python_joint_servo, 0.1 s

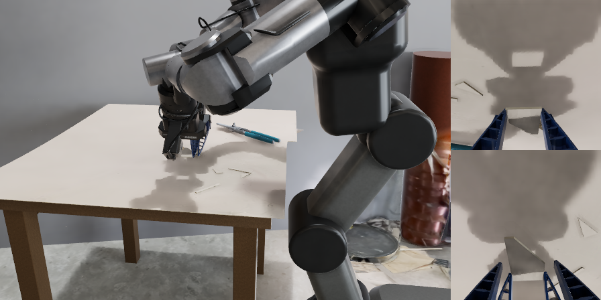R joints -70 -51 79 -93 93 -52 -126, 365 -48 65, -1 37 -93, -100 -1 0, 56. L joints -59 33 -59 -90 -110 -67 119, 365 -29 68, 0 -38 -93, 100 1 0, 35. Camera 113 1011 483, 13 -92 -36, -99 -14 0
right.servo_j([-1.216, -0.893, 1.381, -1.615, 1.615, -0.909, -2.198])
right.gripper.move(0.056)
left.servo_j([-1.029, 0.581, -1.032, -1.572, -1.923, -1.167, 2.072])
left.gripper.move(0.035)

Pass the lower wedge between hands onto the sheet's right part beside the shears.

right.servo_j([-1.217, -0.893, 1.382, -1.615, 1.615, -0.909, -2.198])
right.gripper.move(0.054)
left.gripper.move(0.029)
